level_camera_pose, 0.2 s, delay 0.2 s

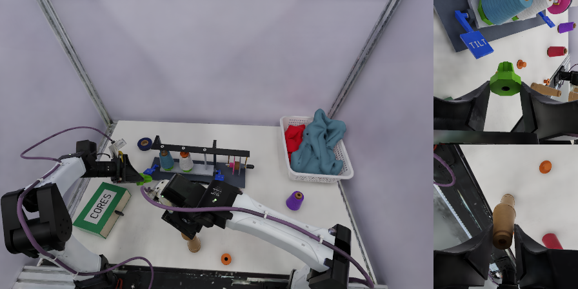R -82 634 215, -45 87 18, 44 5 90, 32. L -301 727 426, 76 54 36, 64 -70 -32, 47. Camera 849, 0 77 63, 100 0 0
R479658304455587518544505590032 L425682357576554536564430468047

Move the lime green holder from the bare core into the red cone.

R480663303459590518543502590000 L425682357576554536564430468004
